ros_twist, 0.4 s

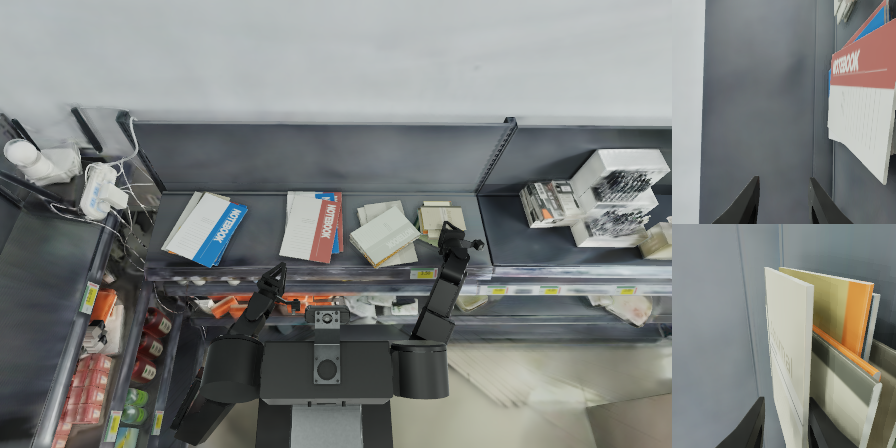R 523 -411 58, 94 1 -33, -33 4 -94, 25. L 333 133 132, 91 -42 0, 0 1 -100, 29. Camera -149 4 1238, 50 -3 -87, -1 -100 3

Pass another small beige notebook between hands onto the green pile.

right_twist: {linear: {x: -0.042, y: -0.002, z: 0.019}, angular: {x: 0.01, y: 0.61, z: -0.02}}
right_gripper: {position: 0.026}
left_twist: {linear: {x: 0.000, y: 0.000, z: 0.000}, angular: {x: 0.00, y: 0.00, z: 0.00}}
left_gripper: {position: 0.030}
